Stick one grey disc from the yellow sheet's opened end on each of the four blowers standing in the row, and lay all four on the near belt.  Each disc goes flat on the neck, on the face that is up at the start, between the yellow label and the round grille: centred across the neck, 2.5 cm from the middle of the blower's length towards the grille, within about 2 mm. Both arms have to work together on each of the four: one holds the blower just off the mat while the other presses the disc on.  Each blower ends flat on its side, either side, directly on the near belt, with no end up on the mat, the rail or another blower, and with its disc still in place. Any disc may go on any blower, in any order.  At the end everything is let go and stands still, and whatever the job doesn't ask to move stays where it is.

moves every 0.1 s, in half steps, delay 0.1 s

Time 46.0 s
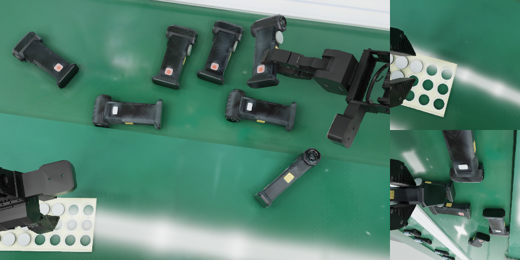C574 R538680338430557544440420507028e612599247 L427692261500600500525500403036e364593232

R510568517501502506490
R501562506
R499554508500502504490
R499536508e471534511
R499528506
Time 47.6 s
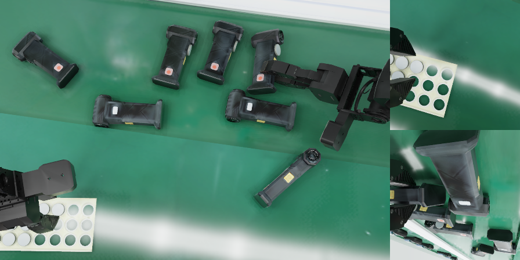C574 R540699341428553544444417508028e600611253 L427692261500600501525501403036e364593232

hold
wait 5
R500500500500498502524
R500500498500498502524
R500504498500500498521
R500504496500500498509
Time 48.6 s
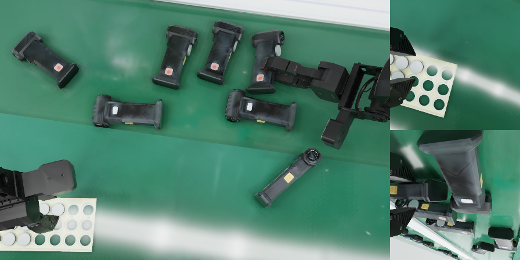C574 R540698342427552545445417507046e600611254 L427692261500600501525501403036e364593232

hold
hold
hold
hold
R506502499
R510500499
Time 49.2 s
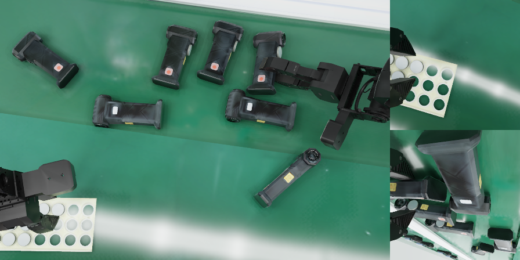C574 R540698341427552544445417507051e600611254 L427692261500600501525501403036e364593232

R522500498
R534500496
R546496495
R546490495498502498500
R543468489495508491500
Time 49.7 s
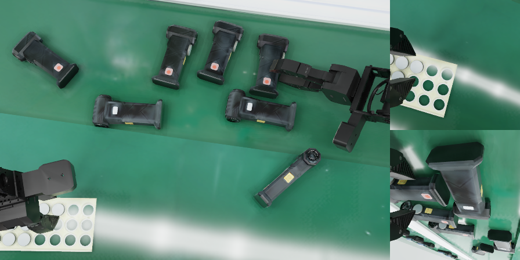C574 R547698340427552544445417507051e603609251 L427692261500600501525501403036e364593232

R538446482492512485500
R517428454490518479500
R500432430485524470500
R478440394480526464500
R467446381480528462500
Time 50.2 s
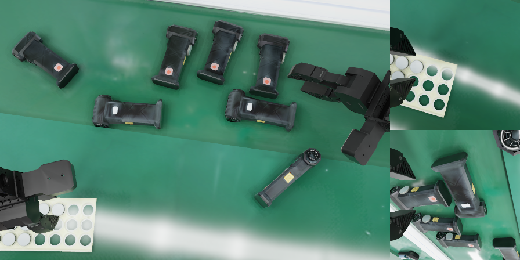C574 R555687329451573547430435529051e619598235 L427692261500600501525501403036e364593232

R459456370478528462500
R461462371478530462500
R459476370478528464500
R457492366478526464500
R457504364476524464500e448574578
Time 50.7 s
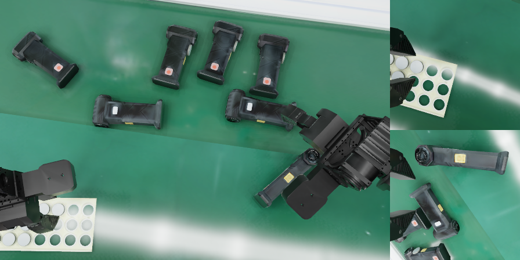C574 R550679299498592539426472562051e623596228 L427692261500600501525501403036e364593232

R455510366476524466500e421584599
R460514398482518480500
R468514429487508487500
R490506467493504493500e446444589
R502494498501496494500e478462541
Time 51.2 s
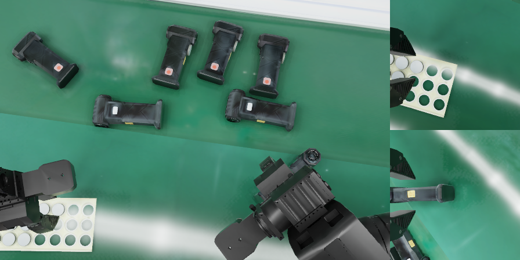C574 R543681274524595522436499577051e607606250 L427692261500600501525501403036e364593232

R502496500
hold
hold
hold
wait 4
R500510502500500500484 L498508500
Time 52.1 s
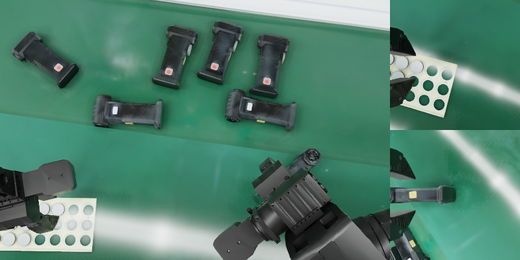C574 R543680274526594522435499576051e604601254 L427692261500600501525501403036e364593232

R502518502500498500484 L498516500
R504538500498498498487e489498511 L500534496
R504552500498500498495e484500516 L500546498
R504550504 L497542494
R504550500 L497534494
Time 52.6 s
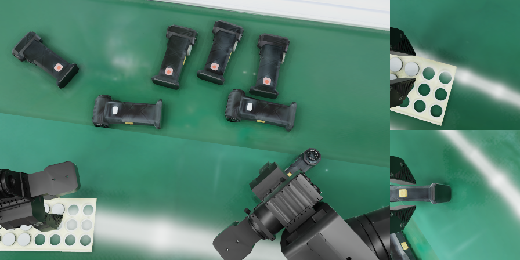C574 R543687275525594523434499575035e603602256 L426699262500600501525501403036e365594234

R504538496 L500522496
R501524494e489502509 L500512496
R500512498e491494509 L502504498
hold
hold
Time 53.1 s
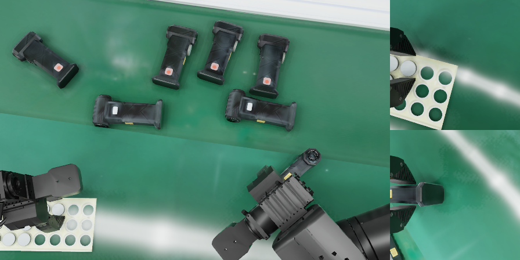C574 R543694274526594522434500576035e601604257 L426702262500600501525501403036e365594236

hold
R502500502500500500464 L502500498498500500483
R502500500500500500464 L502500498498500500483
R502500500500500500472 L500500500500500500487
R500500500500500500472 L500502498500500500492
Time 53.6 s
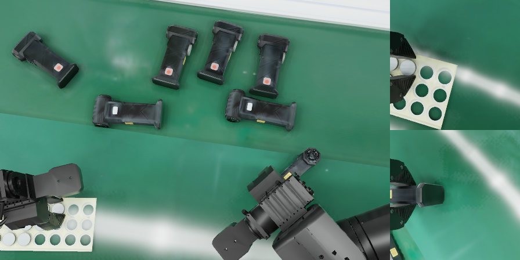C574 R543694274526594522434500575028e601604257 L426702262500600500525500403027e365594237

R500500500500500500472 L500502498500500500493
L500502500500500500494
L500502500500500500494
R500498500 L500500500500500500504
L500496502
R490492501 L502484504
R480484500500496500490 L503474506
R444484504502486502490 L511458513502496498500
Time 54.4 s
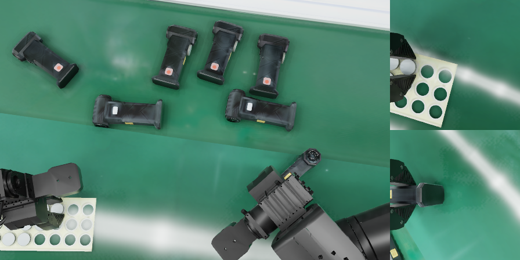C574 R543693274526594522434501575028e599604258 L426701261500600500525500403025e366593238

R416486507502480502490e426490555 L520444516502492500500
R398490509502476502490e406490561 L547446545504474500500
R390490510502474500490 L570452569504458500500
R388492508502474500490 L590454586504440502500e556462621
R386494507500472502490 L608452599502428502500e566460619
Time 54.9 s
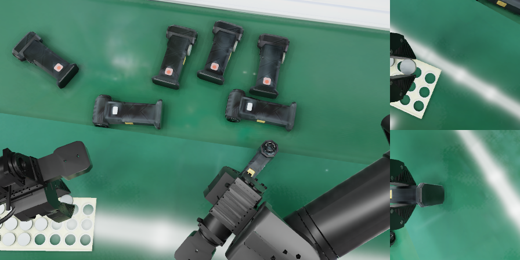C574 R521691275522594527421500562028e581602269 L436690266501600499542499409025e370589248

R390496504500472502490 L614454604500420504500e573462613
R388494507500474502490e414490522 L610458604501420506500e575466598
R390494504500476500490e413488518 L603464591500430504500e571472581
R390488510502476502490 L595470574502442502500
R416492505502480502490 L591478542502460502500
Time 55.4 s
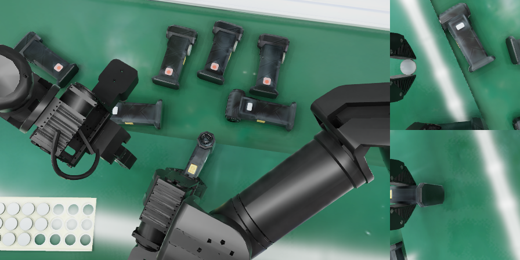C574 R494690276515594531409501541028e561602274 L464680288501600500587499452025e386582271

R438496503500486502490 L590488514500476500500
R468500500500494500490 L581498489500490500500
R486498500 L574502480
R496498498 L550504478
R498500498 L527504487
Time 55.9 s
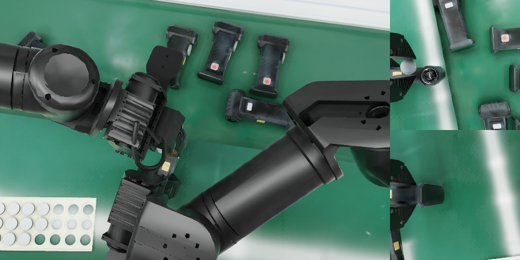C574 R483689277512594533406500534028e553602274 L484678289500600501594500466025e401581283

L509502495
L504500498
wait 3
L500504498
L498508498
L498514500
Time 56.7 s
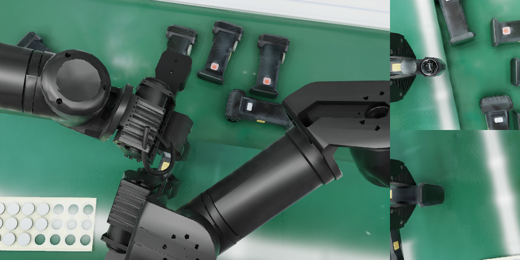C574 R483689277512594533406500534028e553602274 L487679288500600501594500466025e404582284

L498518500
L498516498
L500512498
L500508500
L498506500e494516499
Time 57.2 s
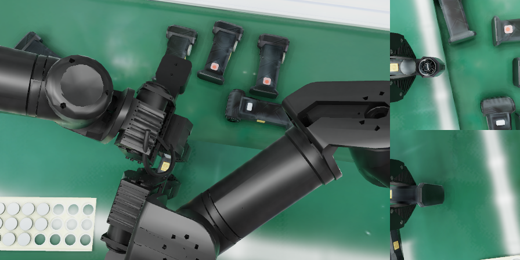C574 R483689277512594533406500534028e553602274 L486682288500600501594500466025e404583285

L498504500e494514497
hold
hold
hold
L498502500500500500514
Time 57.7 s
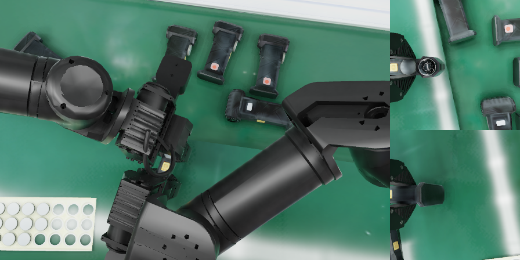C574 R483689277512594533406500534028e553602274 L487682288500600501594500466025e404585284

L498502500500500500513
L500502500500500500509
L500500500
hold
hold
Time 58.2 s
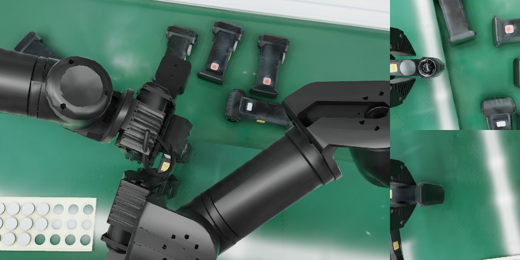C574 R483689277512594533406500534028e553602274 L486683288500600500594500466036e403585284

hold
L500494500
L500488500
L486474504
L471464511
R502490502 L439466527
R504480502 L411470534
R515458506500500504490e535480504 L392478542
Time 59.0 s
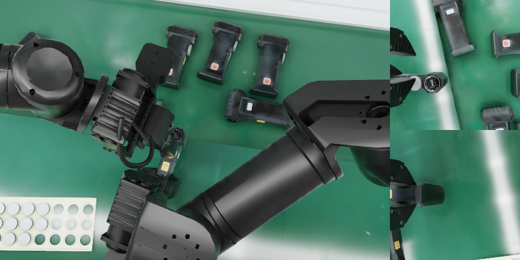C574 R483688277511594533406500534028e555601274 L477676291500600500594500465036e395582279

R523440509501498508490e553468504 L385484547
R549440525506498515490 L390486544
R570450534508498521490 L400488541
R599468541507500523490 L433490530
R612480546507500527490 L458494521
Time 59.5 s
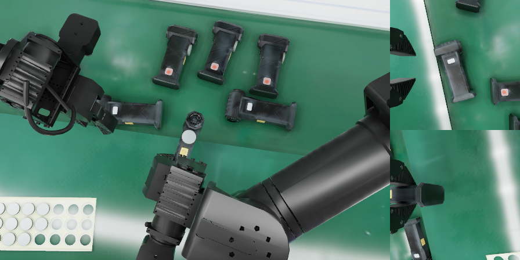C574 R494675282498593536406486531028e577594270 L450673301500600500594500465036e379581264

R624488550509500529490 L483496508
R626492550510500531490 L494498505
R626502550510502531490
R627512552510504531490
R629526554510504531490
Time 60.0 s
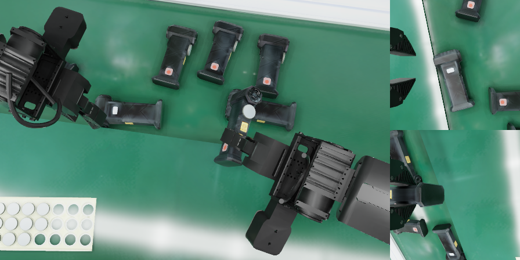C574 R521673295469584544414455525028e619588239 L446672302500600500594500466036e378581262

R629534554510502531490
R629540552508502531490
R627540552508502531490
R622546549507502529490
R618550543507502527490
